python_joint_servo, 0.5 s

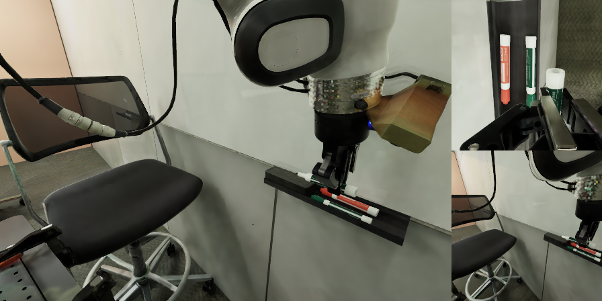R joints -21 23 -11 -120 29 159 -135, 552 -353 102, 31 -8 -95, -93 19 -32, 18. Camera 169 -375 306, 75 55 -38, 59 -81 -1
arm.servo_j([-0.367, 0.403, -0.199, -2.098, 0.503, 2.782, -2.352])
arm.gripper.move(0.018)

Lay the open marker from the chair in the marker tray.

arm.servo_j([-0.499, 0.590, -0.148, -1.827, 0.546, 2.696, -2.458])
arm.gripper.move(0.000)
